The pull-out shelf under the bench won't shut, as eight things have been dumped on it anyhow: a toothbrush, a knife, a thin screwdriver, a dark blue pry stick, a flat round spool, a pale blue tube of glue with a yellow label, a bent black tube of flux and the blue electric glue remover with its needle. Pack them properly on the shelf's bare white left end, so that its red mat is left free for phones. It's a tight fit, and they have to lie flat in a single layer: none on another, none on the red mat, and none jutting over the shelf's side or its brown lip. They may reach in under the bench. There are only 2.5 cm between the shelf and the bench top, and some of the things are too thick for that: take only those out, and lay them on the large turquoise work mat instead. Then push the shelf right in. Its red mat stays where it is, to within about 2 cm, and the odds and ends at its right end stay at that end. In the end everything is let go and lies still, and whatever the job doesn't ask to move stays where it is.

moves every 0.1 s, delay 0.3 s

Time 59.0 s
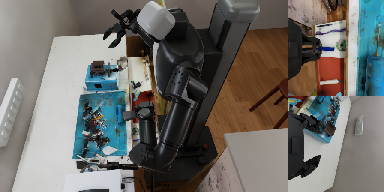C552 R433727532428557461452500588093e536722507 L512786410514598512491489599017e512692322

hold
hold
hold
hold
hold
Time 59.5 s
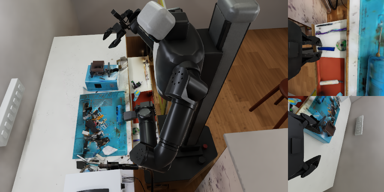C552 R433727532428557461452500588093e536722507 L512787410514598512491489599023e512692322

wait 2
L500493500
L500486500
L496487512499497498500
L492492523499495497500
L489494534500494497500
L490496536499493496500
L491496535499494496500
L491495535499494495500
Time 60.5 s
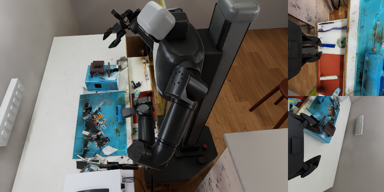C552 R433727532428557461452500588093e536722507 L511783415517598511486492599023e509694326

L490495536499494495500
L489495537500494496500
L491495535500493496500e480503531
L491496532499493496500e480499529
L490497526499496497500
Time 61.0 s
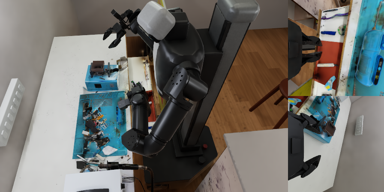C552 R433727532428557461452500588093e536722507 L506781432524597511474496597023e502702341

L494497521500497497500
L495498512
L497500510500498499500e487492510
L497502510499497498500e485491512
L495502509
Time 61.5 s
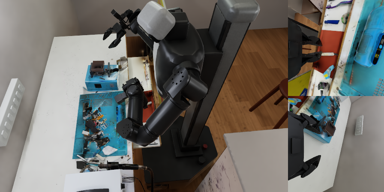C552 R433727532428557461452500588093e536722507 L503779446528595512466498594023e495703354

L497502508500499499500
L499501507
L498501506500499499500
L499501506e495496506
L499501506500499499500e495496505
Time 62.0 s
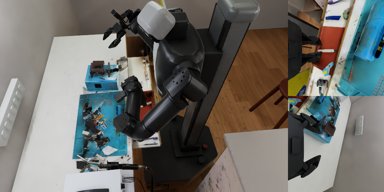C552 R433727532428557461452500588093e536722507 L502780450530594513462500593023e492701358

L497500504
L498500503500499500500
L499500502
hold
hold
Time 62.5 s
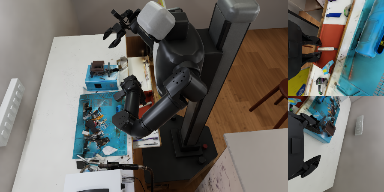C552 R433727532428557461452500588093e536722507 L501781453531594513461500592023e490701361

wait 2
L500504500
L500508499500499500500
L500508498
L501507498
L500507499
L501507499
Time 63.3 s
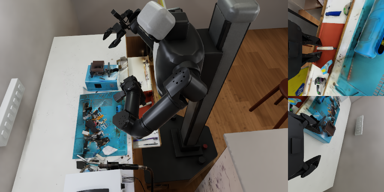C552 R433727532428557461452500588093e536722507 L501783453531594514460500592023e491701361

L501506499500499499500
L501505499
L501503499
L500502500
L500501500500501500477
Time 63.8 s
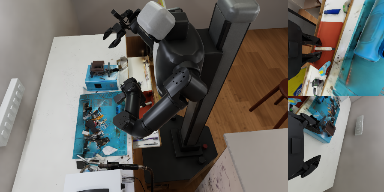C552 R433727532428557461452500588093e536722507 L501786453531594514459500591023e492702362

L501501500500501500477
L501500500500500500485
L501500499500500500485
L500500499500500500485
hold
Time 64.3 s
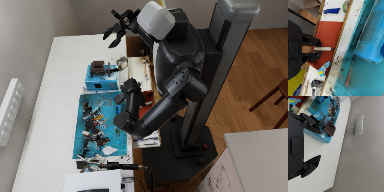C552 R433727532428557461452500588093e536722507 L501787453531594514459500591016e492702361

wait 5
L501489491499503500490
L502479482499505500490
L501485473499507500490
L502495466498508499490
L502501461497509499490
L502502462498509499490
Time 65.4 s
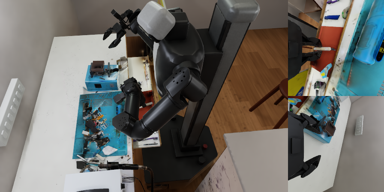C552 R433727532428557461452500588093e536722507 L502782448532594511464501593016e491700358

L502502462498509499490
L503502463497508499490
L501501478498504500490
L500501482498504500490
L501501481499505500490
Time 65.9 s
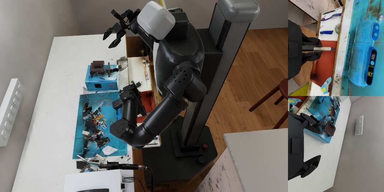C552 R433727532428557461452500588093e536722507 L503782429535594503479505598016e491695347

L500502480499504500490
L501501484499504500490e495489494
L500500489499503500490e493489497
L500503491
L501505494499501500490
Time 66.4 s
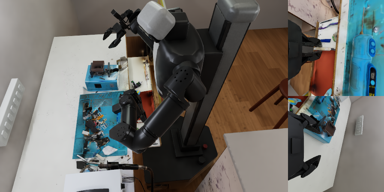C552 R433727532428557461452500588093e536722507 L504783420535594498486507599016e491692342

L500506495
L500505496
L500504497500501500490
L500504498e495496502
L499505499e495496504
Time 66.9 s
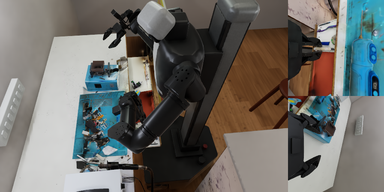C552 R433727532428557461452500588093e536722507 L504785416535594496490508599016e490689341

L499504500
L500503501500500500514
L499501501500500500506
hold
hold
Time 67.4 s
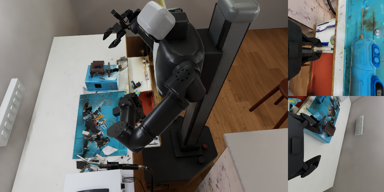C552 R433727532428557461452500588093e536722507 L504787415535594495491508599016e489688341

hold
hold
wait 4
R506502499501500499471 L500497500
R511504498501500498471 L500494500
R514506497501500497476e522495510 L500492501
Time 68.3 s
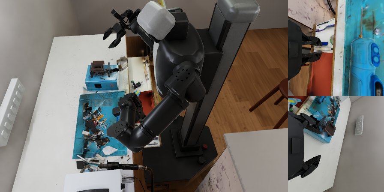C552 R433727532428557461452500588093e537722508 L504787415535594495491508599021e489688341

R515506497501500497489e526493514 L499492500
R516507497502499497500 L499492500
R515507496502499497500 L499491496
R514506496502499497500e521493510 L499489494501499502500
R514506496502499497500e524490513 L499489492
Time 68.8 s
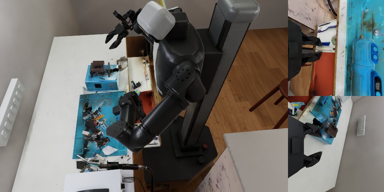C552 R438729531430560462452500588064e544721510 L505784416535593495491509599021e489687340

R515507497502499496500 L500488492501500502500
R515507496501500497500 L500489492
R514506496501500497500 L500489492501500502500
R515507496502499497500e522489510 L499489492e501487489
R510504497e520488514 L499492494e498488493
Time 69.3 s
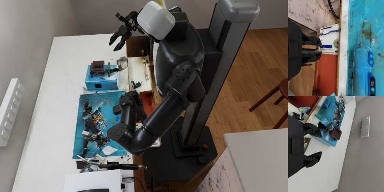C552 R445732529434565463451500587064e553718513 L505779413534594496491507599021e490684336

R512506497501499497500 L500495492501500502500
R512506497501500497500 L502496488502500503500
R513507496502500497500 L502495485502499503500
R514507496502500497500e517490504 L502495485502499503500
R514507495502500497500e518489506 L502496486502500503500
